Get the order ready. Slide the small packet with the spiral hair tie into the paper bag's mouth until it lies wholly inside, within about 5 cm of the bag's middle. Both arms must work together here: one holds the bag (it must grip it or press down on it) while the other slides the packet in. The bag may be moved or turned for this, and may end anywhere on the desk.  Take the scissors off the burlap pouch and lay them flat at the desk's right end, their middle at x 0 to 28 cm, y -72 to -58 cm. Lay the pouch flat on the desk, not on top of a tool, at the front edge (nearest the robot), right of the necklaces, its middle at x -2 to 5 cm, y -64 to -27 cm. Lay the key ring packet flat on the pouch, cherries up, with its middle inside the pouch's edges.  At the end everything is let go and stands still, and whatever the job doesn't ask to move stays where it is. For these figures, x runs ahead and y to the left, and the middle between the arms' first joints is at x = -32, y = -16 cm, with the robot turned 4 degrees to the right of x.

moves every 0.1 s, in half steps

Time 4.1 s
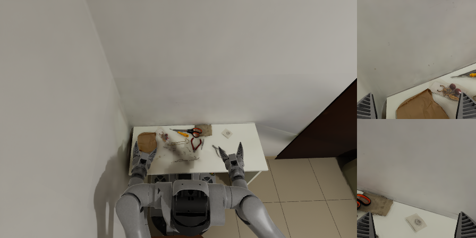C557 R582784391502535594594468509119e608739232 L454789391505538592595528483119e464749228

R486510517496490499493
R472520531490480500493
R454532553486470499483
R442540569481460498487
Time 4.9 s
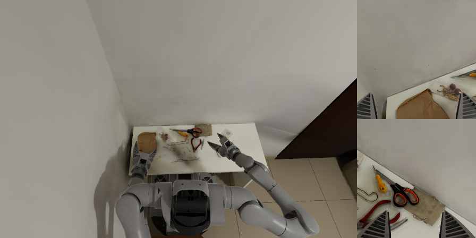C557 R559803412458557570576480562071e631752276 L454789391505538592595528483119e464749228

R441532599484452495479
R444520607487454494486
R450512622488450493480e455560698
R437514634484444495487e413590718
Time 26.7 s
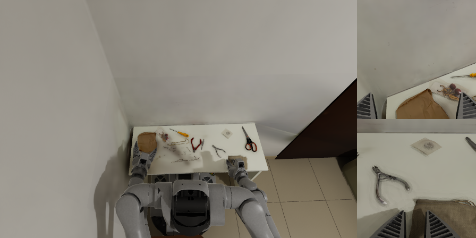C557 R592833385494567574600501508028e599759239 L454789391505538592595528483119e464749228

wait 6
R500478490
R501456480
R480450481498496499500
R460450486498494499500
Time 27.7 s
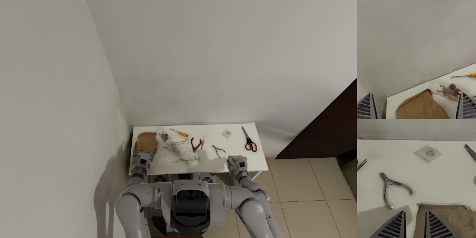C557 R591825383493567574600501509028e599756237 L454789391505538592595528483119e464749228

R427466510500488500509
R398484531500484500509
R381486545503480500510
R380482552504478498507
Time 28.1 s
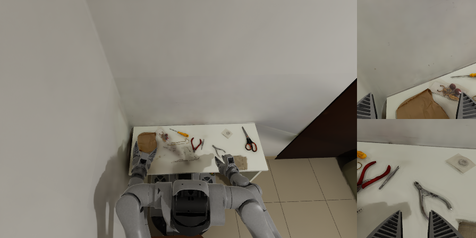C557 R568821387484567572598502521040e600765247 L454789391505538592595528483119e464749228

R382482554504478498509
R382480556504480498507
R384480558506480499509e497564621
R387480560506482499507e493556626
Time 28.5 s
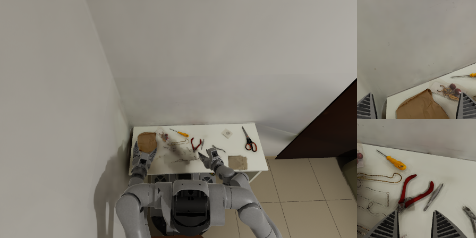C557 R545819394473567569594503534049e600777265 L454789391505538592595528483119e464749228

R391482561505482497509
R390480563505480497507
R386480562506482499510
R384480560504482501507e464520623
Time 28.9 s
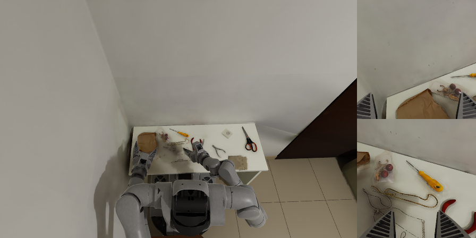C557 R517818404462566565587502549061e590787290 L454789391505538592595528483119e464749228

R384480560504482501509e470508625
R390478565506482499507
R401492561506484499507
R417508558503484500500
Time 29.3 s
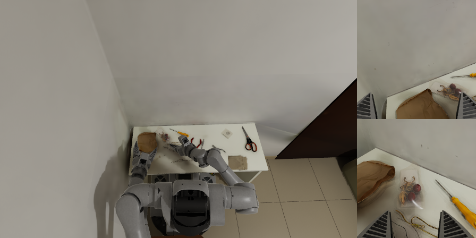C557 R494818413454566559580501560070e585787311 L454789391505538592595528483119e464749228

R447522555503490500500e524478576
R470528550504492501500e535476559
R497516539
R505504519
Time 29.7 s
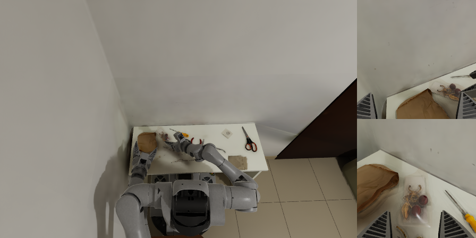C557 R488822420450565558576501565071e588784320 L454789391505538592595528483119e464749228

R502500507
R502502504
R502502504
R502502504
hold
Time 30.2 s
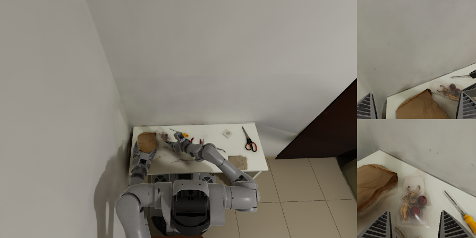C557 R488822420450565558576501565071e588784320 L454789391505538592595528483119e464749228

hold
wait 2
R487512510501504498500
R475524521501506498500
R469524526499506502500
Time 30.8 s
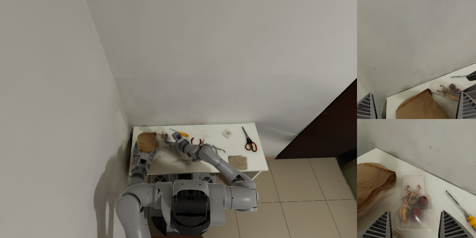C557 R486826423453565559578500563071e585785321 L454789391505538592595528483119e464749228

R472524529499506502500
R474524525
R477522522
R481522523
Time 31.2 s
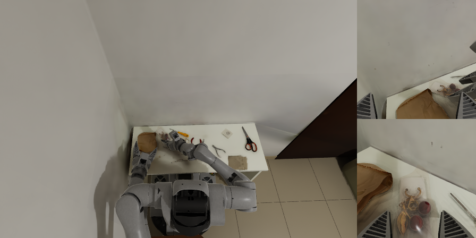C557 R481832428454565560579500561071e580785323 L454789391505538592595528483119e464749228

R482522522
R489510514502500501469
R493500505502500501469
R499500502500500500486
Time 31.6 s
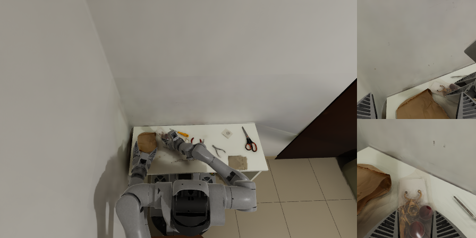C557 R479834430453565560579500561047e579784324 L454789391505538592595528483119e464749228

R500500500500500500493
R500500500500500500493
R500500500500500500493
R500500500500500500504
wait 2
R500500500500500500490
R508480491500500500504
R514460483
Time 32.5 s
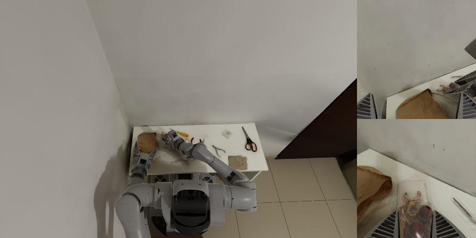C557 R480831429453564561579500561047e580784324 L454789391505538592595528483119e463749228

R527454476 Le455496495
R540456470 Le441496493
R574470470502498501500 L504502498
R600484468505496504500
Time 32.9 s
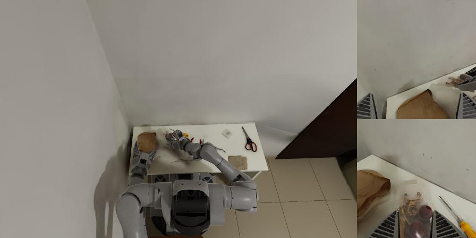C557 R488822425452563561579500562047e586784321 L454788391505538592594528483119e458748228

R618492469505498504500 Le458496497
R622494467505498504500 Le448494497
R621496465505496504500
R621500462505496504500
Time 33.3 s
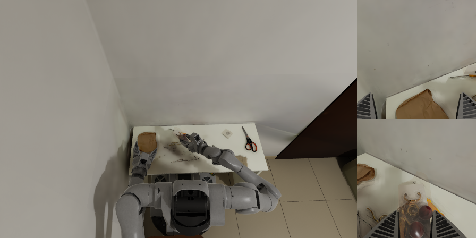C557 R515818420448557563577500563047e614774306 L454789391505538592594528483119e454747227

R621502459505496504500 L503520493501494493473
R617504454503496503500 L510540485503488484473e492476488
R614508446e575394414 L516558477502482478460e497474487
R613514440e552400414 L520568472503480477466
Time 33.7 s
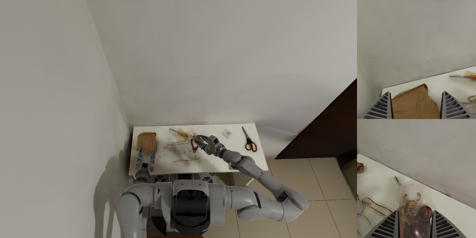C557 R540813416446552566577498564047e632755289 L457797388501536593598517493063e454745226

R607530422491498498500 L518572471503480477460
R605534415487498497500 L514572470502480476463e494502501
R612536410485498496500e485474388 L509570482502484481462e474518510
R614538410484500497500e473492388 L509572492502490488482
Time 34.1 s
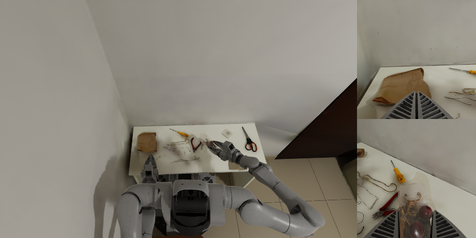C557 R561814404446556563575498566047e634744272 L460812384494535593600502505000e455746226

R619526424488504498500 L503564505502496494500
R616516430491504498500 L497556513
R614508436493504497500 L494530511e466528519
R614506438493502497500 L495508506e463512511
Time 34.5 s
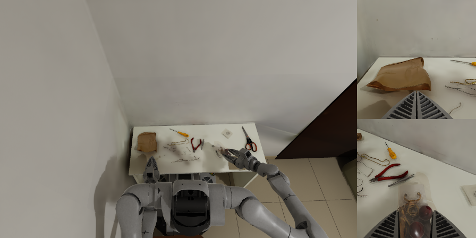C557 R585816391448561560576500566047e629741257 L461821385494535594600500507000e453752230

R613504440493502497500
R616502442495502496500e475504461
R597512450497502497500e475518474 L496502499
R583516467498504499500 L496502499
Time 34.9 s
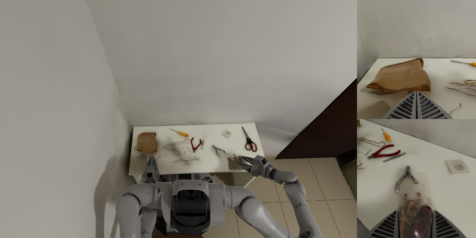C557 R606818379450564558576501565047e625741250 L461820385494534594600500506000e451752230

R546534488
R519554502 Le483502502
R502552507 Le485502503
R502540510e496528515
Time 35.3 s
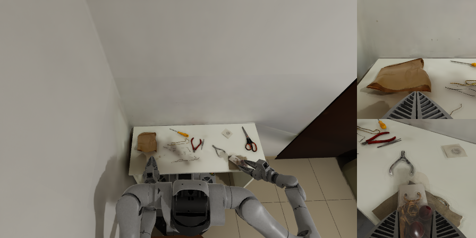C557 R610829377450565557576501565047e625744252 L460820385494534594600500506000e449752230

R501528508e496522512
R501516508
R501506506501498498529
R501500506501498498529
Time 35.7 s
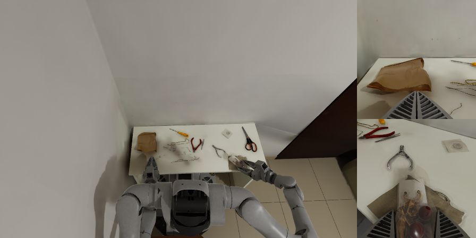C557 R610833378450565558576501565065e624747253 L460821385494534594600500507000e449752230

R499498504500500500517
hold
hold
hold
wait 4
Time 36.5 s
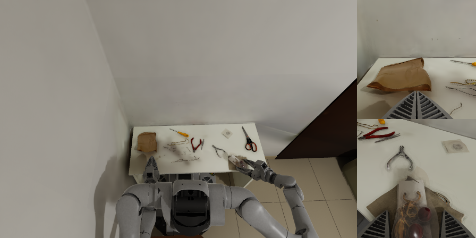C557 R610832378450565558576501565074e624747253 L460821385494534594600500507000e449752230

hold
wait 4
R508476493 L494518508498498499500
R514454486 L489534517
R515450494502498501500 L484544523500496500500
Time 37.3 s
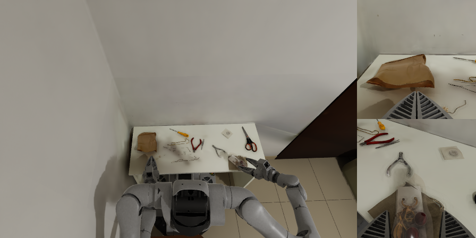C557 R611827379450564558576500565074e624745252 L459824387493535593600500507000e449755232

R512454510 L486546527
R511472560505494504500 L491528536
R503492598505490507500 L500510544
R503488629509488505500 L510504542
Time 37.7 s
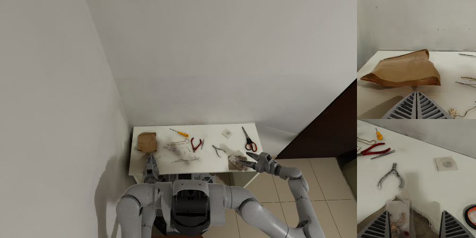C557 R612823387446562557574503567074e629747261 L458830393492535593600500509000e450762238

R506482642512488504500 L517504537500504500500
R510478647513488506505 L530502532500508500500e493524525
R515468653515490504505 L544500531500510500500
R508470643519492502500 L544500538502510501500
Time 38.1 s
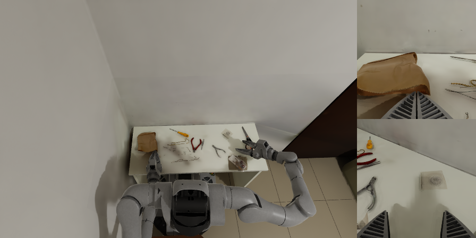C557 R611826410438557554568505573078e633752288 L464831400496535594600498505000e449767243

R494478631517492504500e462562629 L537500546500510503500
R480494597515494504500e458556600 L532500552499508502500
R470502571513496506500 L529498557502506501500
R479508529507496503500 L522498559502506501500
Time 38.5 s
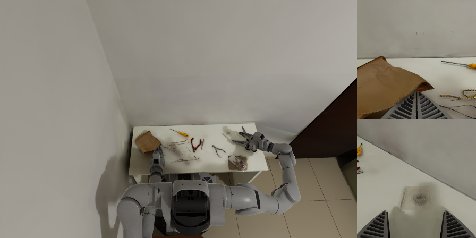C557 R608828429434551555564501577078e626763307 L471831411501535594600499500000e449774251

R491496514 L516500557
L508498548
R498504499e508492496 L504498539
R498504496e509490495 L507498523
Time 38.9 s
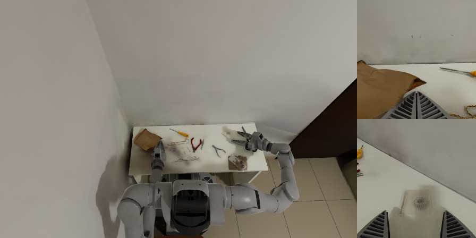C557 R607828429433550555564501577078e625763309 L472831420502535594600499499000e450779258

R506496502 L509498508502504501500
L518498478
R497504497 L525496456499506502500
L515480450496504502500
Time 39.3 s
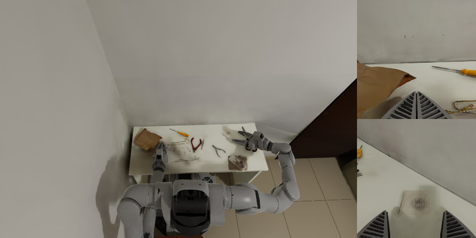C557 R607827430433550555564500577078e626763309 L476829415504535593600499496000e450777256

L503466451493502502500
L487452461486498501500
L473442470480496502500
Re510490498 L449454492484492500500
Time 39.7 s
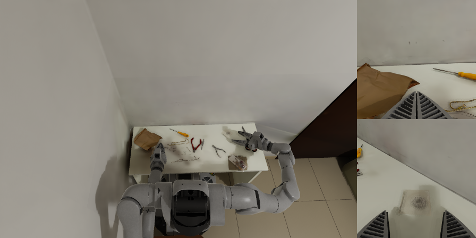C557 R607828429433550555564500577078e626763309 L472819409502544590600499498000e451774251

Re510488498 L430476510487486500500
R507494503 L434490521490486500500
L444492524493488499500
L472496516496494499500
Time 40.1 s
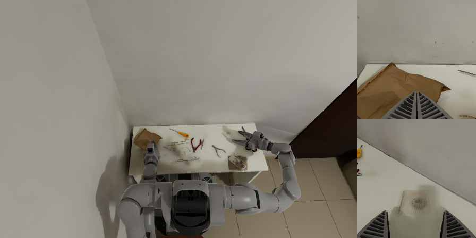C557 R607827430433550555564500577078e627761309 L460818412494551586600500507000e454778256

L497496507
L502498501
hold
hold
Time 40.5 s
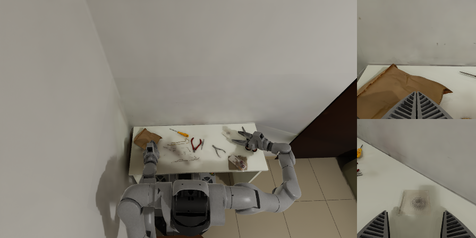C557 R607827430433550555564500577078e627761309 L459817412494551586600500507000e454778257

hold
hold
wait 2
R496504502500502500500
R493506502500504500500
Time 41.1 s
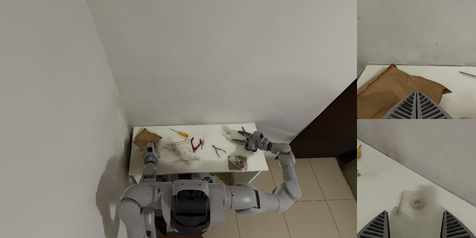C557 R607827430434550556564500577078e627761309 L459817412494551586600499507000e454778257

R490508500
R494508501497504500500
R495506503
R493506502498504499500
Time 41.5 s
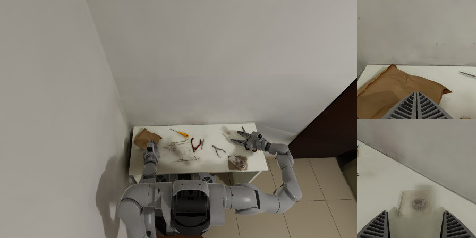C557 R606829431435550557566500575078e628761307 L459817412494551586600499507000e454778257

R492506504
R493506499499502502500
R494506501499504502500
R492508504
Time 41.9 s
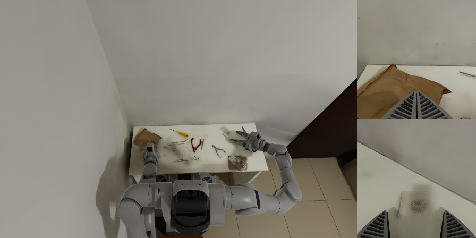C557 R604830432437550559568500573078e628761305 L459817412494551586600499507000e454778257

R490508502
R493506502500502500500
R493508502
R492512501
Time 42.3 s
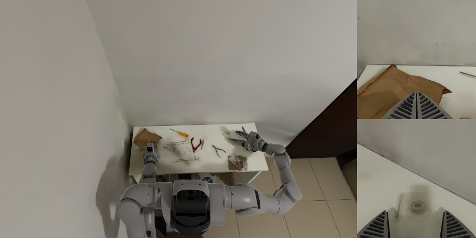C557 R603830433437550560569499573078e628762305 L459817412494551586600499507000e454778257

R491510505
R495510503
R495508503
R492510504
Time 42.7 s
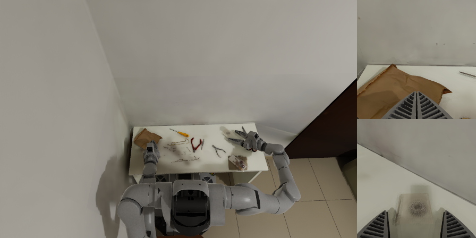C557 R602831434437549560569499573078e627763306 L459817412494551586600499507000e454778257

R491510505
R493510502
R495510503
R495512503
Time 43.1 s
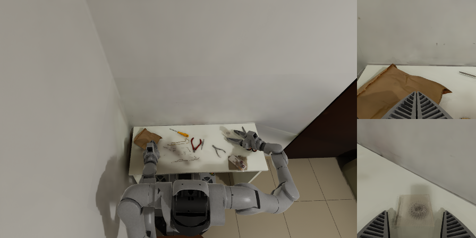C557 R600832435437549560569499573078e626763307 L459817412494551586600499507000e454778257

R495510503
R497510500
R498512499
R498512499
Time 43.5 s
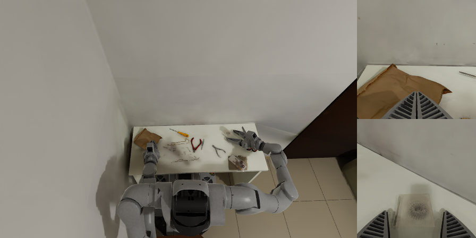C557 R600833436437550560569499573078e625764308 L459817412494551586600499507000e454778257

R498510499
R498510499
R496510499
R500500500
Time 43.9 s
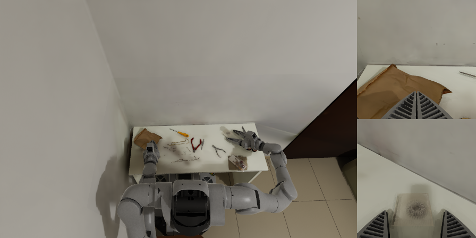C557 R600833436437549560569500572078e625765308 L459817412494551586600499507000e454778257

R500500500
hold
R500504497
R498506496500500500495
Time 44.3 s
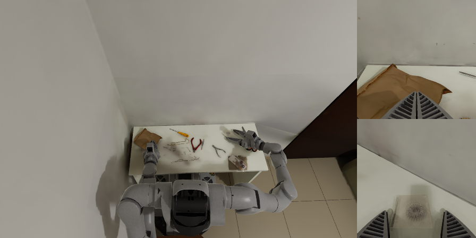C557 R600833437437549560569499573077e625765309 L459817412494551586600499507000e454778257

R498504496500500500495
R500502497500500500494
R500500500500500500494
R502498501500500500494
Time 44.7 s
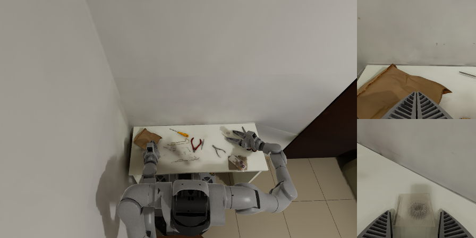C557 R600833436437550560568500573070e625765308 L459817412494551586600499507000e454778257

R503498503500502500494
R503500503500502500494
R500500500500500500494
R502500501500500500494
